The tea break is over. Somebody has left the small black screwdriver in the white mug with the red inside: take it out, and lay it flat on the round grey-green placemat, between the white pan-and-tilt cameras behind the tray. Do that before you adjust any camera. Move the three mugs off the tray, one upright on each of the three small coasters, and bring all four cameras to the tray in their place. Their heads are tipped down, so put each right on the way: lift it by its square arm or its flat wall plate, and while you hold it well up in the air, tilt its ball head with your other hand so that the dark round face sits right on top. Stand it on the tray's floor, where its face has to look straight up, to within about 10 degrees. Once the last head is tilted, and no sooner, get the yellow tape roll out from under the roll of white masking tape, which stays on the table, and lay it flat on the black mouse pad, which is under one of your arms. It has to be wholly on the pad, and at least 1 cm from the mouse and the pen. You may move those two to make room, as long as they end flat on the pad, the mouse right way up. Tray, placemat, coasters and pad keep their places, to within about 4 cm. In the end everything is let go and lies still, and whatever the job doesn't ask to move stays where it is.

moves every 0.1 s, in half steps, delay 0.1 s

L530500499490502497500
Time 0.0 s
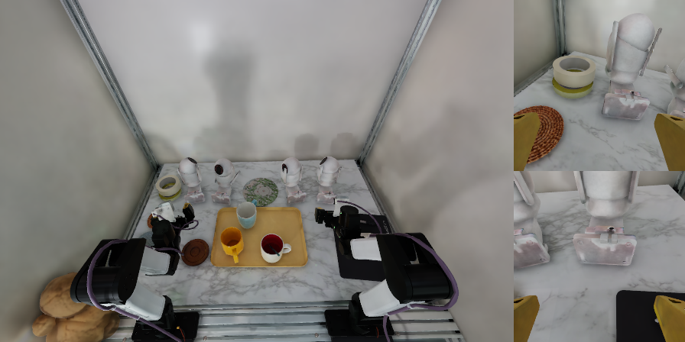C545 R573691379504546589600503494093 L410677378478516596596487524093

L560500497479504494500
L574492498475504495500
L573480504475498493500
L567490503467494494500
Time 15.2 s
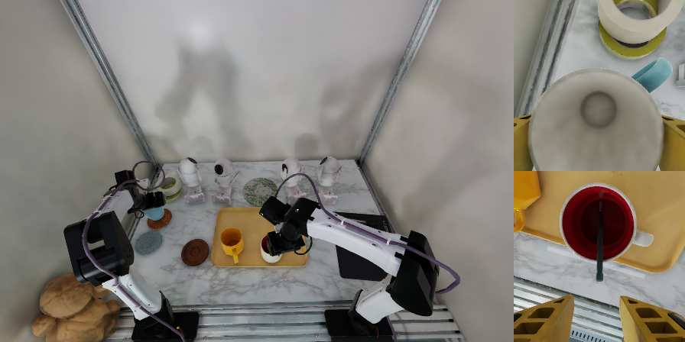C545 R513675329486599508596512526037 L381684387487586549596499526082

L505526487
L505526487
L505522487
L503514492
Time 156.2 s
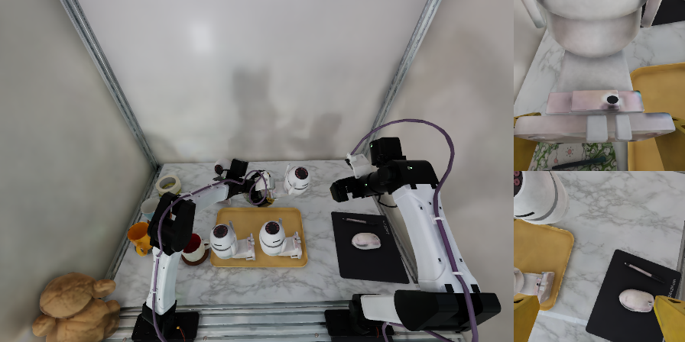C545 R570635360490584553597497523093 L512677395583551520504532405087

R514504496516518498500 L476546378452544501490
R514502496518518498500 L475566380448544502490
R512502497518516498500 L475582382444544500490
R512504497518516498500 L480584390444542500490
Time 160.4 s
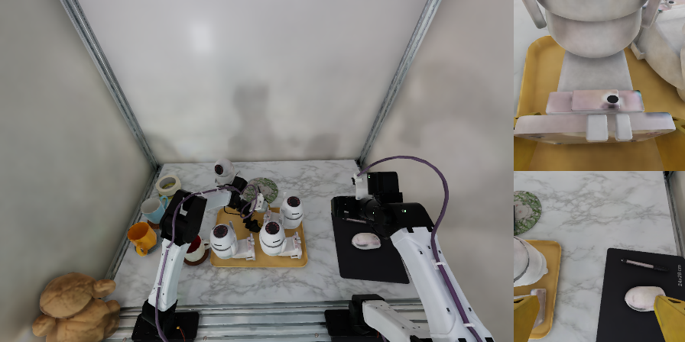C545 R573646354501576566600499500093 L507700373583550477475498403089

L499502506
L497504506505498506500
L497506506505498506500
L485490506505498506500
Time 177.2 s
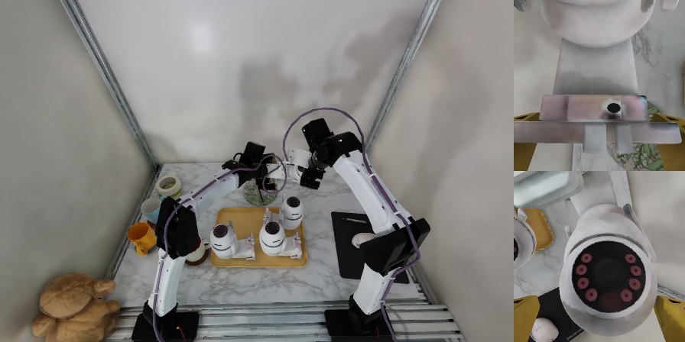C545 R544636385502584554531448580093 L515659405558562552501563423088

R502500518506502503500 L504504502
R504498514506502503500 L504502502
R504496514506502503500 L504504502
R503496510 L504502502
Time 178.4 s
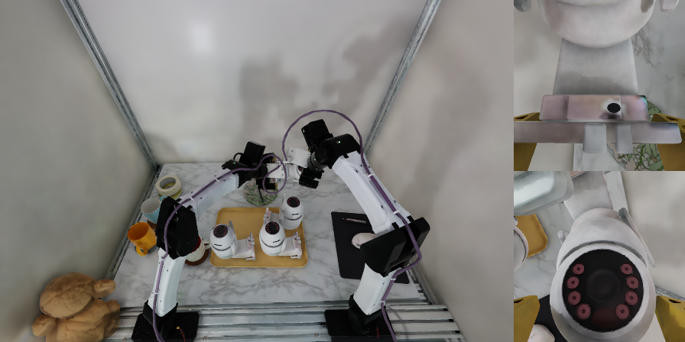C545 R544637387502582557532446578093 L516658405559562552502564423088

L500508500
L500508500
L500504500
hold
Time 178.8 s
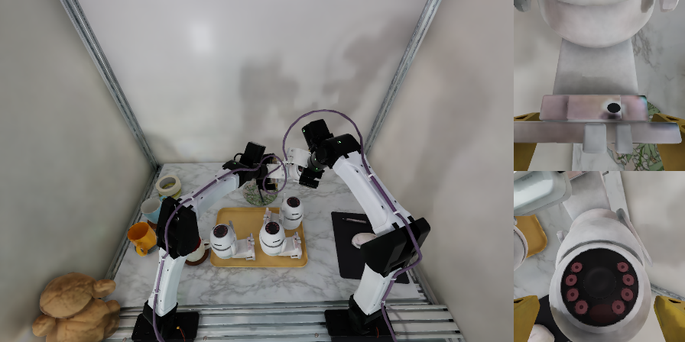C545 R544636387502582557532446578093 L516659405559562552501563423088

hold
R500498500500500500460
R500498500500500500460
R498500498498498500460
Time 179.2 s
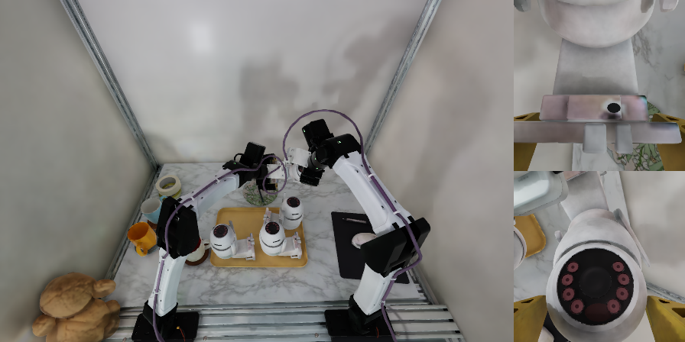C545 R544636388502582557532445578079 L516659405559562552501563423088

R498500498498498500460
R498500498498500500460
R500500498503490512490
R500502498508482521490
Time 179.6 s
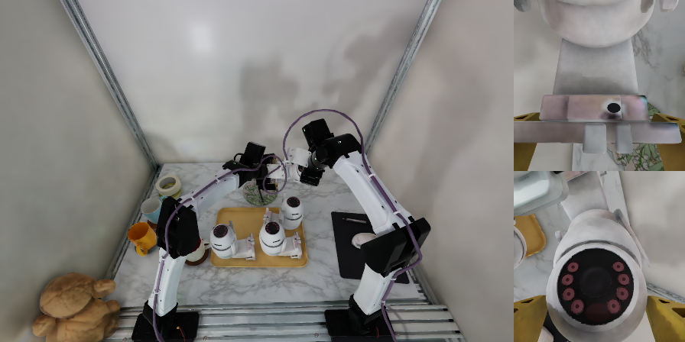C545 R544636388502582557532445578079 L516659405559562552501563423088

R500504498514474533490
R498504498514470535490
R494504501516468536490 L496500500
R490504503516466536490 L492500503
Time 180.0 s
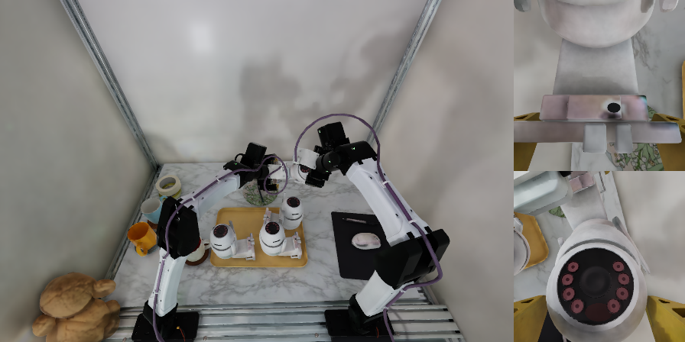C545 R546636387487579560532446578079 L517659404560562551501563422088

R490506503518466538490 L492500503
R490506503518466538490 L492500503
R488506503519466540490 L492500503
R486506504518464538490 L492500503
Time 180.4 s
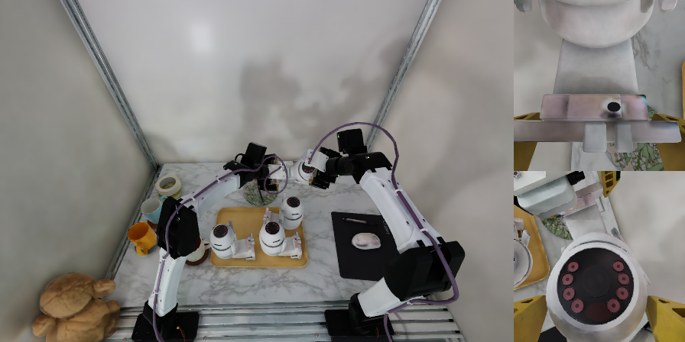C545 R547636387462568563532446578079 L517659404560562551501563422088

R486504502519464540490 L494500503
R486504500521464540490 L494500501
R486502498521464540490
R485500496521464540490
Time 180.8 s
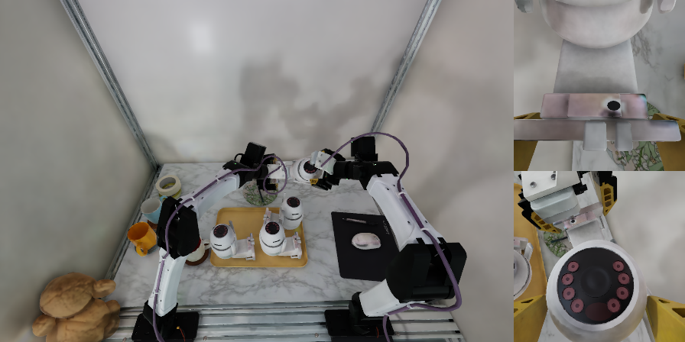C545 R547637388444556561532446578079 L516659405559562552501563423088

R485498496521462542490
R483498496523460542490
R482500498523460544490
R482502500523458544490
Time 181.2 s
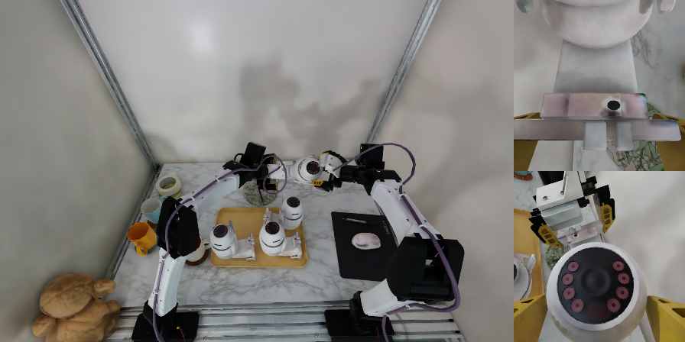C545 R548638387426537556532446578079 L516659405559562551500564423088

R480500500520466534490
R482498498515474523490
R483498494511482513490 L503502494
R485498494509484509490 L503502494
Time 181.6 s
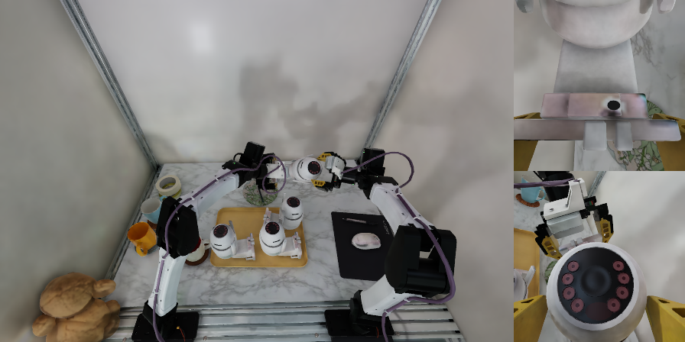C545 R548638388417523551533446577079 L516659406559561552501564423088

R485502494507484507490 L503504492
R485502492507484507490 L501506492
R487502493507488505490 L499506494
R487502491504490504490 L497506494
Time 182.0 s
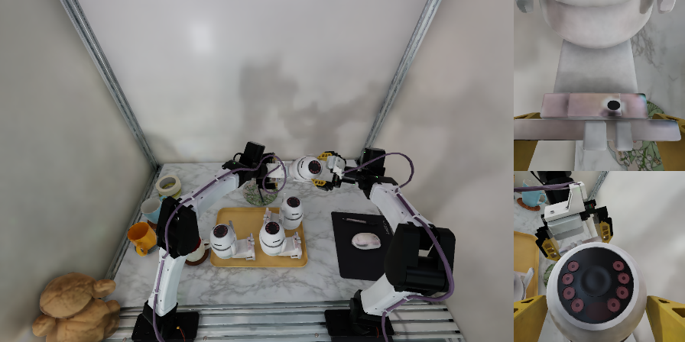C545 R548638389416520550532445577079 L516658406559561553501565424088

R487502493504492502490 L497506494
R487500493504492500490 L500504496
R489500495504494500490 L500502496
R489498495504496500490
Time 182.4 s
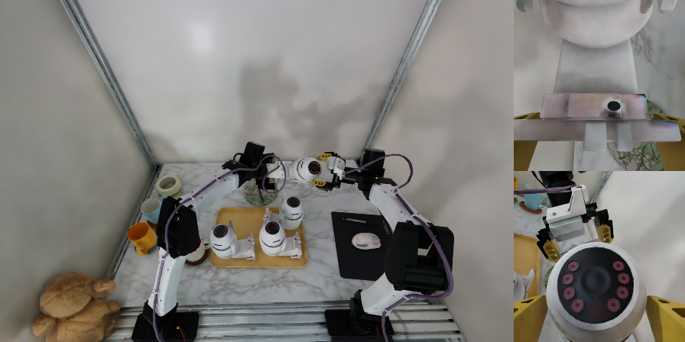C545 R548638388414519548532446578079 L516659406559562552501564423088

R491498495
R492498497
R494498499
R494498499
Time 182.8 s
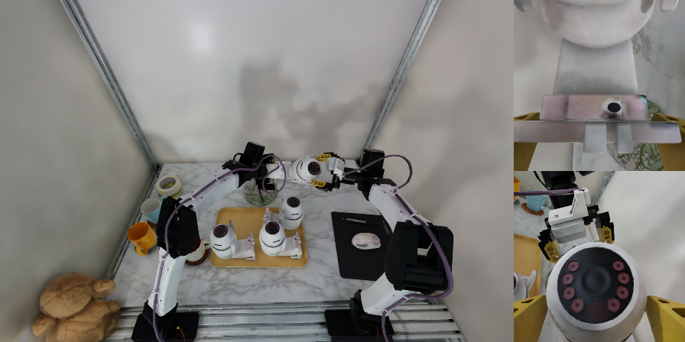C545 R547638388414518547531445578079 L515659406558562552501564423088

R496498498 L504498498
L504498498
L504496498
L506496497
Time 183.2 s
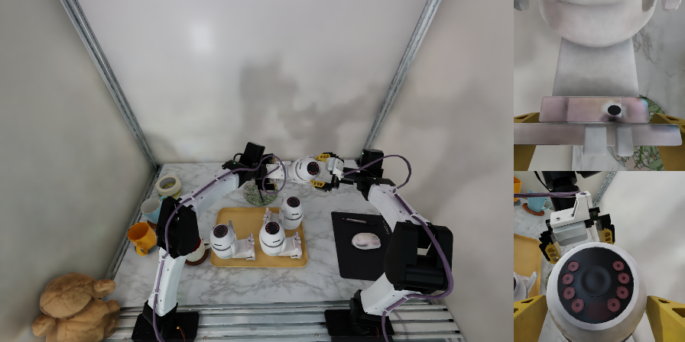C545 R546638388413518546530445578079 L515660406557563552501563423088

L506494497
L506494497
R502498500500504496490 L506494497
R502498500497506492490 L506494497
R502496500497508488490 L506494497
R502496502494512487490 L506492499
R504492504496512486490 L506488499
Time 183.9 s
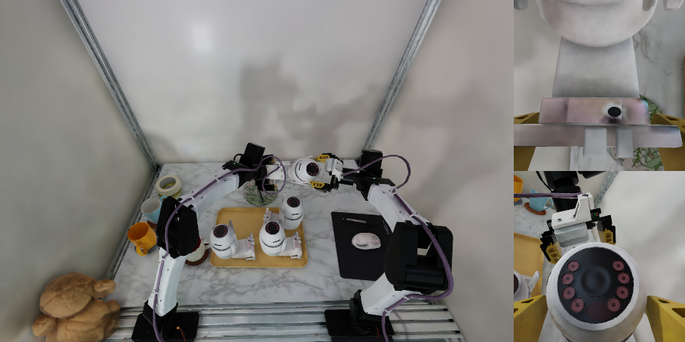C545 R546639387413519546529445578079 L514661405557564552501563422088

R507492505497510490490 L506486501
R509494505497510492490 L506486501
R509496507495510494490 L506486501
R509496507495510494490 L506486501
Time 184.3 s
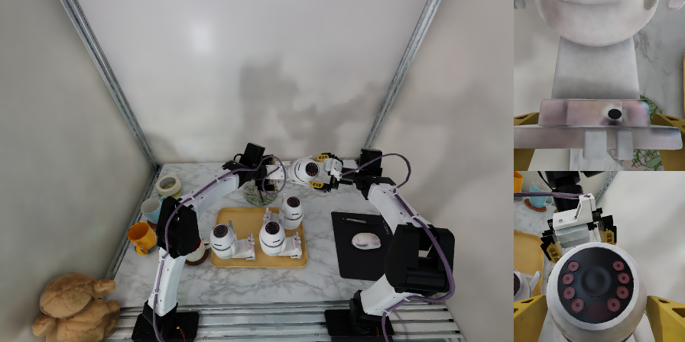C545 R545638387414521547528444578079 L515661405557564552501562422088

R509496507495508494490 L506488501
R509498507498508496490 L506488501
R509500507498506498490 L504488502
R509502505 L504490502
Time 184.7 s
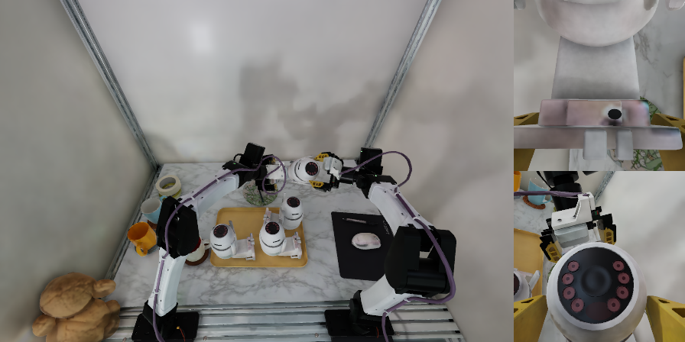C545 R545638387415524548529444578079 L515661405558563551501562422088

R507504507 L502490502
R507504505 L502492502
R507504505 L502492502
R507502505 L502492502
R507504505 L502492502
R507502505 L502492502
R507502505 L502492502
R507502505 L502492502
R504502504 L502492500
R504504504 L502494500
R504504504 L502494500
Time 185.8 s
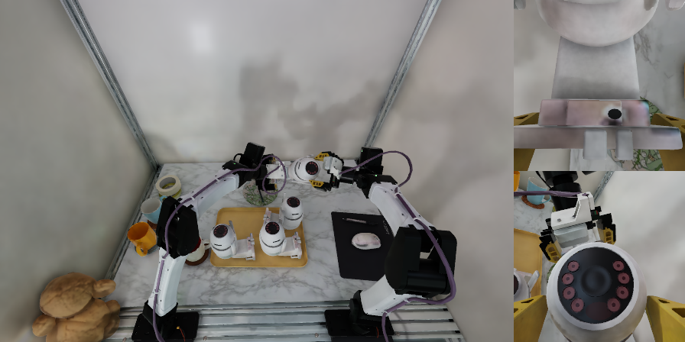C545 R545637387416524548529444578079 L515660405558563552502562422088

R504504504 L502496500
R502506502 L502496500
R500506502
R500506502
R502506502
R502506502
R500506500498500498516
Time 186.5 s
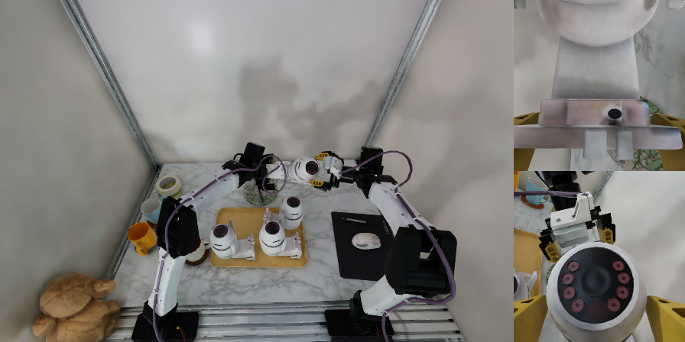C545 R545637387416523549529444578079 L515660406558563552502563422088

R500506500498500498516
R500506500498500500514
R497502494 L492506505
R495500492498494504500 L479512510501494506490
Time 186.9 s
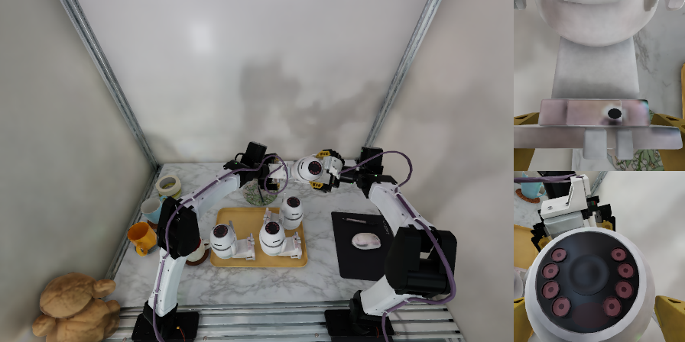C545 R546638388418525551530443576093 L518658404561561550501563422088

R493500493498494504500 L479514512501494506490
R514494480498494504500 L481514510501494506490
R529490473498494504500 L483514508501496506490
R540486465496496502500 L483514508501496506490
R536482464496496502500 L485514508498496504490
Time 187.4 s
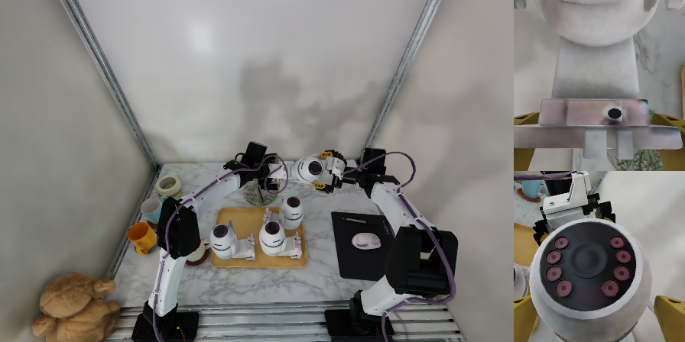C545 R550638387418525551530443577093 L518658404561561551500564423088

R524478463498492504500 L487514506498496504490
R512480464498492504500 L488512503
R508480467499492506500 L494512499
R507480469499494506500 L500506498
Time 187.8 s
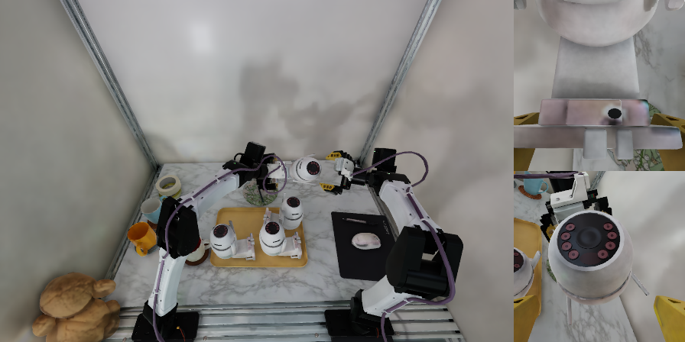C545 R555637385418526551530443577093 L516659405559562552501564423088

R509478471499494506500
R509476471501494506500 L502498498
R509474471501494506500 L502496498
R507478471501494506500 L502498498
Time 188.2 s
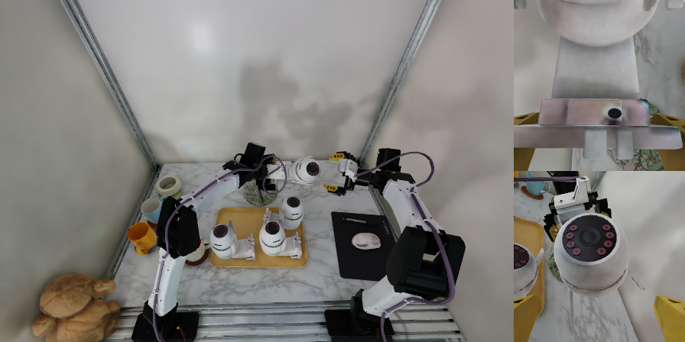C545 R558637383418527551530443577093 L516660405559562552501563423088

R501480476499494506500 L502498498
R496482478499494506500 L502498498
R494484481499494506500 L502496498
R494486483499496506500 L502498498
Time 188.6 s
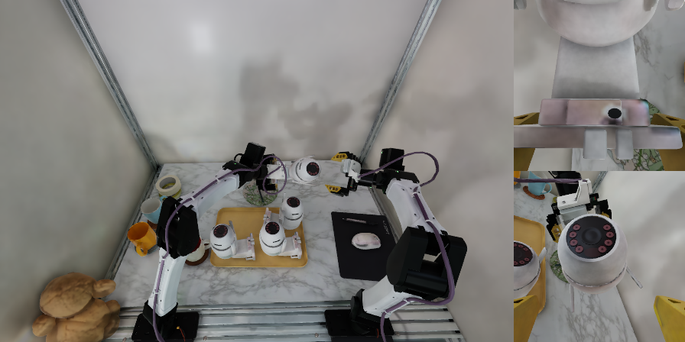C545 R559636382418527551529443577093 L516660405559562552501563423088

R494484485499496506500
R494484485499496506500
R494484487499496506500
R497486488
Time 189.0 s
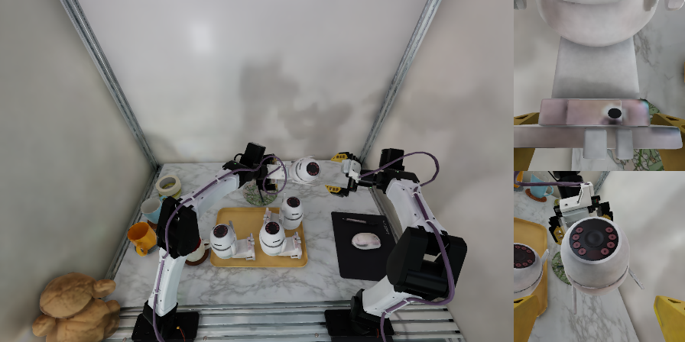C545 R559636382417526550529444577093 L516660405559562552501563423088

R497488492
R499492494
R500494496
R500494498
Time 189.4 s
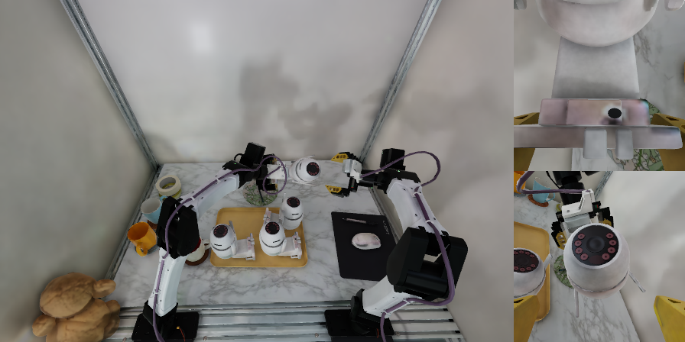C545 R558635380416524548529445578093 L516660405559562552501563423088

hold
hold
hold
hold
